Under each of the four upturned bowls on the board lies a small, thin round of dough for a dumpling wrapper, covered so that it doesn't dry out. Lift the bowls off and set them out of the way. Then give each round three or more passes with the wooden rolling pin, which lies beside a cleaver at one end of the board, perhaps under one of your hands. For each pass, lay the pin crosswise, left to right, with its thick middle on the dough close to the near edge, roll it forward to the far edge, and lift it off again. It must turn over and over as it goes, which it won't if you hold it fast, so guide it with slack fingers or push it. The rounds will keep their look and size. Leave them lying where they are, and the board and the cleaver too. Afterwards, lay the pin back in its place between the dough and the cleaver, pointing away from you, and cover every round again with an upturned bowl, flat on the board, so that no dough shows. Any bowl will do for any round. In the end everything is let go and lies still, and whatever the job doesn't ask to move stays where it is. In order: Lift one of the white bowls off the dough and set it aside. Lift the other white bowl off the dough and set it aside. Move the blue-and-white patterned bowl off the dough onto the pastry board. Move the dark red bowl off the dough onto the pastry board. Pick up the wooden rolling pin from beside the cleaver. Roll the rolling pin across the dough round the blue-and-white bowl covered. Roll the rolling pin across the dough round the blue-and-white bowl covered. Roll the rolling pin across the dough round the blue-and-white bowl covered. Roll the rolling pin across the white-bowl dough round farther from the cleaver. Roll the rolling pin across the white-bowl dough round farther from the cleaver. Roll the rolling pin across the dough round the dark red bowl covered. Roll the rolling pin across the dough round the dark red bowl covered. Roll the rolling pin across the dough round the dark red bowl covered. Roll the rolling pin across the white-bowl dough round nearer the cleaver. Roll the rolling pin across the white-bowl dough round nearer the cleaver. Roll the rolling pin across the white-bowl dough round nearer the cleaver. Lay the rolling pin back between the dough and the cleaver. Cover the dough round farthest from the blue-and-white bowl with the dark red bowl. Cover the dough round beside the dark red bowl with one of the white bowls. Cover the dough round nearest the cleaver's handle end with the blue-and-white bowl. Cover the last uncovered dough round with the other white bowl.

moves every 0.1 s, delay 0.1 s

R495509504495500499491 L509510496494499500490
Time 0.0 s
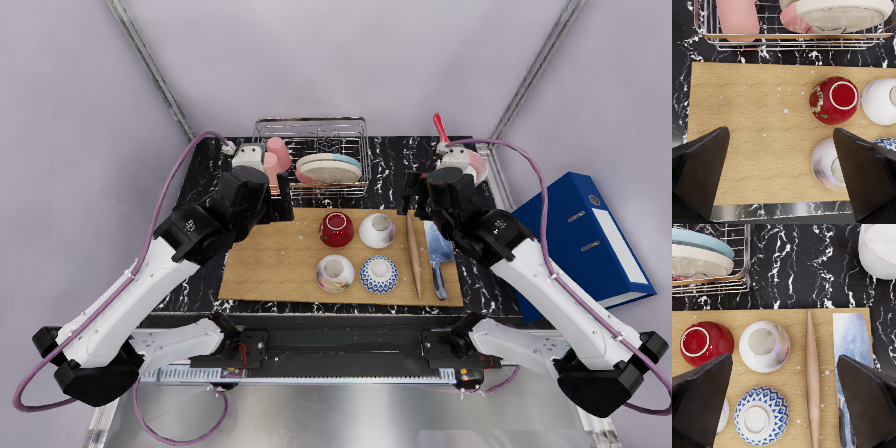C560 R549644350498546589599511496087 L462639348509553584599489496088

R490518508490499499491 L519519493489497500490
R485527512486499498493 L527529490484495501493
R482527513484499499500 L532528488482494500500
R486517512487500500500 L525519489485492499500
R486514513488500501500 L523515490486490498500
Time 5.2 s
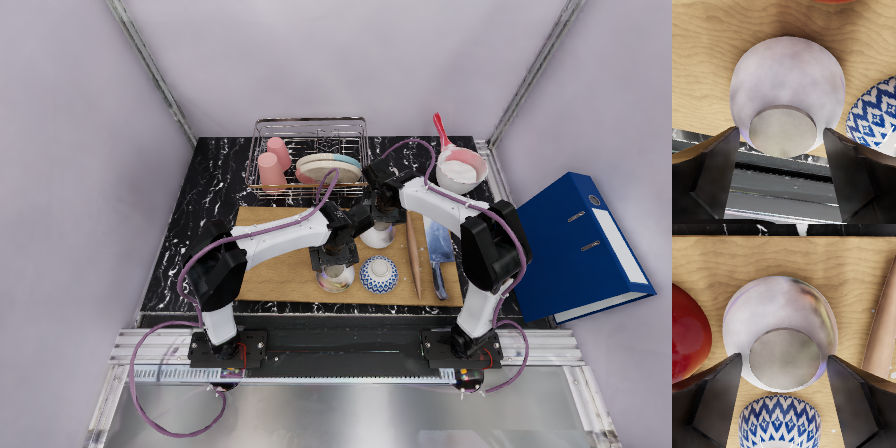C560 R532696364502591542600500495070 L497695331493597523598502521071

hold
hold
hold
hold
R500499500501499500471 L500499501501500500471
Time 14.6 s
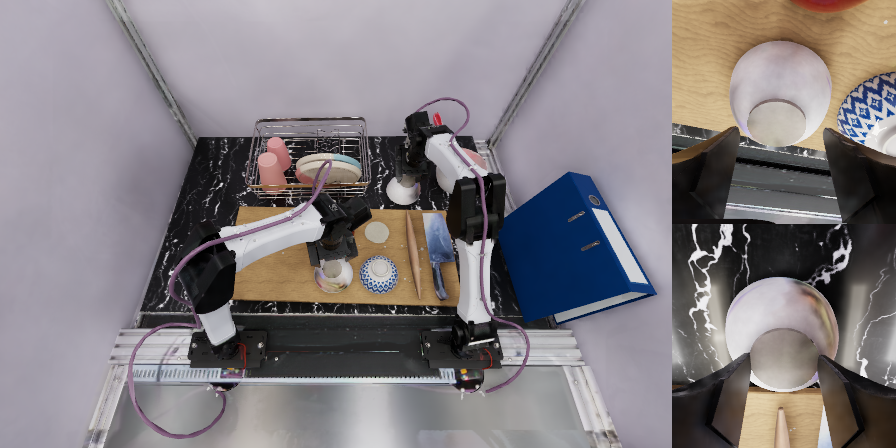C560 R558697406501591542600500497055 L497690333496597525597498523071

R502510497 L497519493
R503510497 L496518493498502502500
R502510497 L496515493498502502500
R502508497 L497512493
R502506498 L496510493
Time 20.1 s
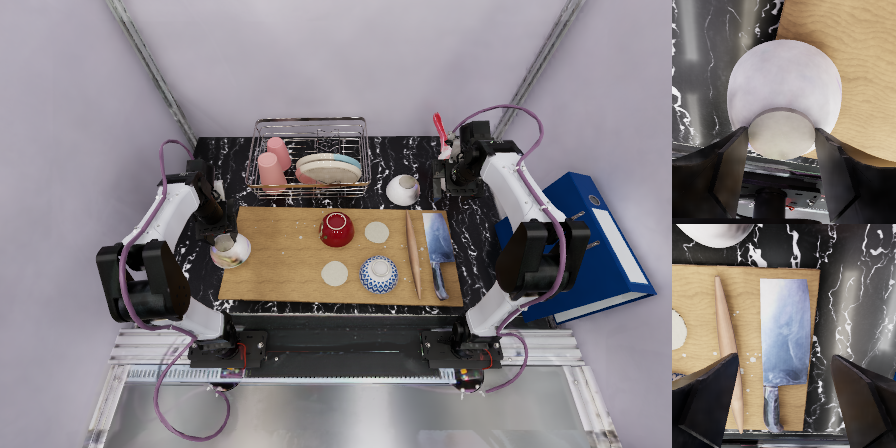C560 R578675371501591542600500498077 L419688349495598517598501522055

L464486524507501500490
L463486523507501501490
L464486523507502500490
L458485524507502500490
L462486519506500501490
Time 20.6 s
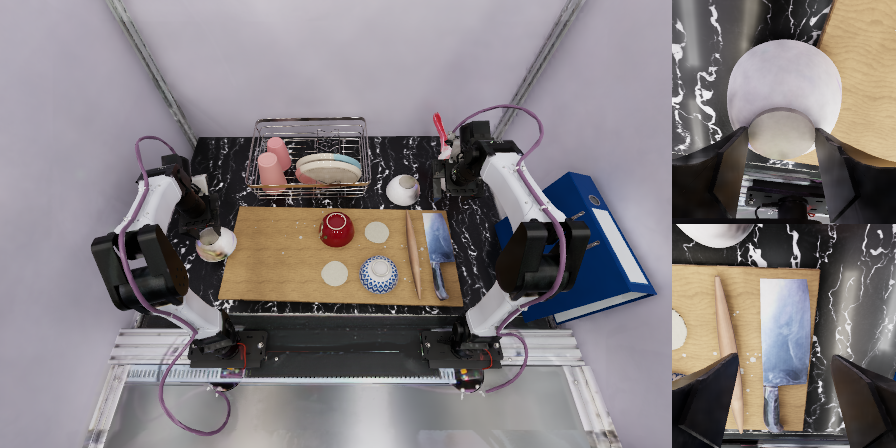C560 R578675371501591542600500498077 L406688354497598518598499521055

L470494516506501501490
L479500514506502500490
L481504515506501500490
L481503515506500500490
L485503513506499501490
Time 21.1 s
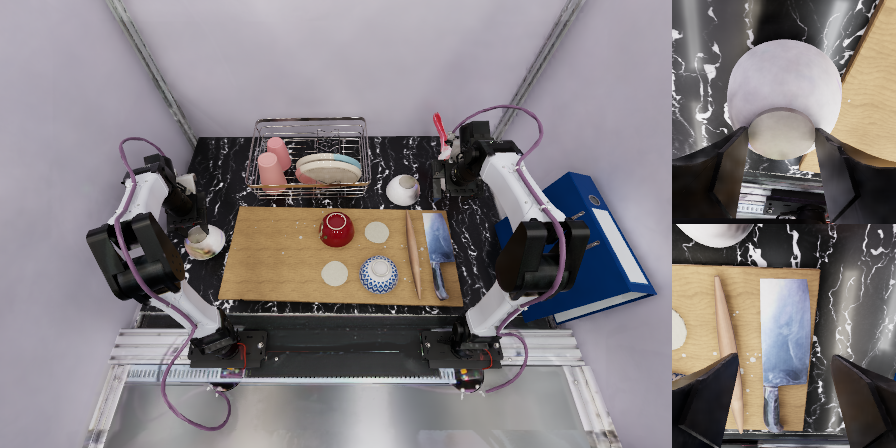C560 R578676371501591541600500498077 L397690357497598518598499520055

L490502511506499501490
L493503509506499501490
L494505507505499500490
L495505506504499500490
L494504506504499500490
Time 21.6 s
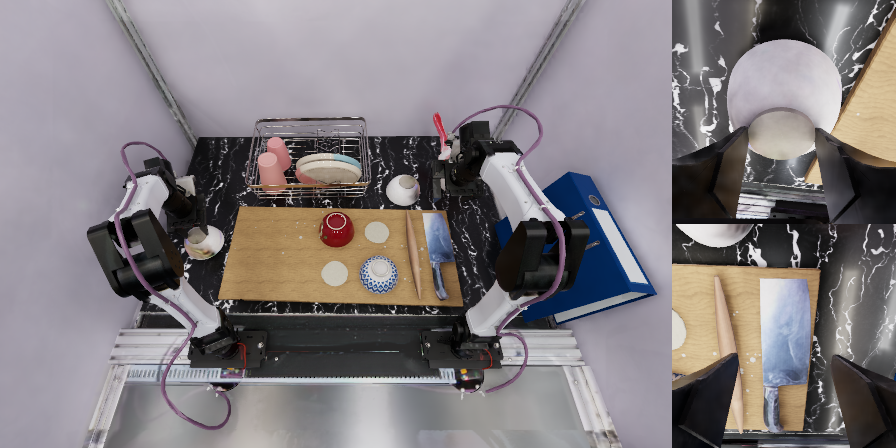C560 R578676371501591541600500498077 L395694358497598520598499520055

L494504507504498500490
L494502506504498500490
L495499506504498500490
L495497505504498500490
L495496505504498500490
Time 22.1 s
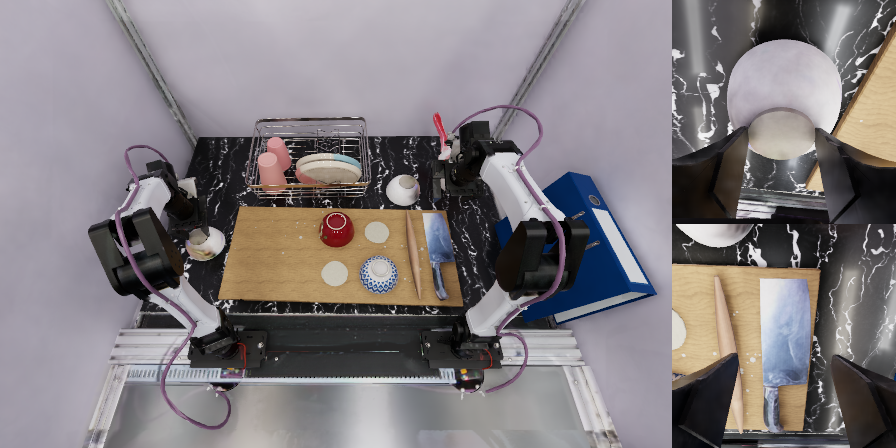C560 R578676371501591541600500498077 L395696358497598520598499519055

L495495505504498500490
L495495505504498500490
L495495504503498500490
L496495503503499500490
L498495503
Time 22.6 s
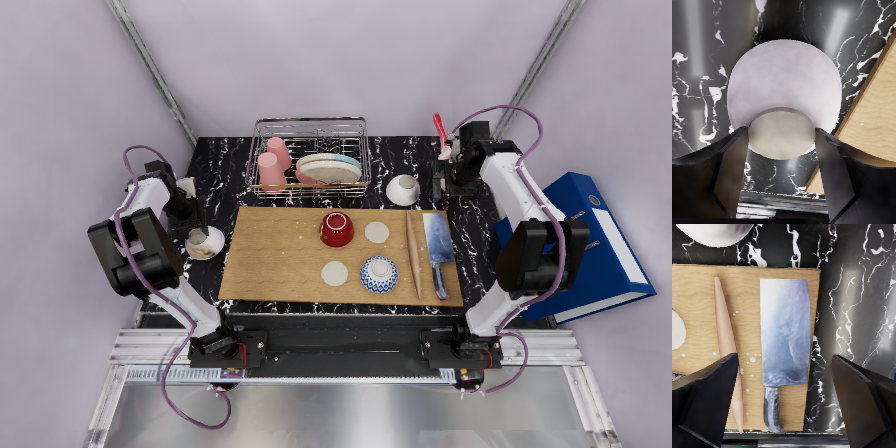C560 R578676371501591541600500498077 L394696359496598522598499520055

L499496503
L500496503
L500496502
L499496502
L499496501
L499496501
L499496501
L499496501
L499496501
L499497501
